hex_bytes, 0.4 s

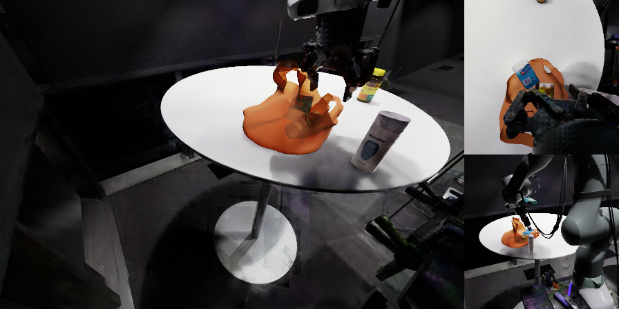R 228 147 419, 28 95 16, 58 -3 -82, 78. Camera 253, 2 62 78, 100 -4 0

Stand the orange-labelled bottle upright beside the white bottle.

8018057FC7F58018051BB
